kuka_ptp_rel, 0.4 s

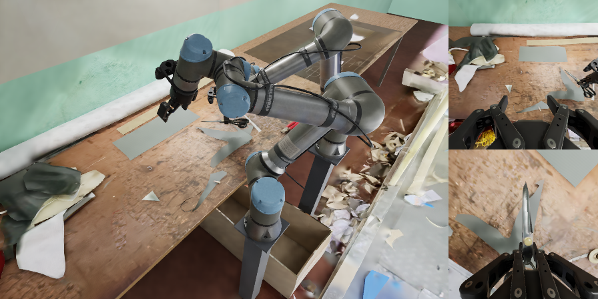R joints -47 -105 -107 -60 91 2, 484 -30 99, -1 -1 -100, 65 -76 0, 24. L joints -45 -55 -110 -84 73 40, 375 375 413, 46 1 -89, 2 -100 0, 88. Camera -257 819 962, 48 -54 -69, -75 -67 0

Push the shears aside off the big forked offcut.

R: PTP_REL {A1 -0.91, A2 -1.00, A3 1.58, A4 -0.57, A5 -0.03, A6 -0.75}
R: GRIP(0.0)
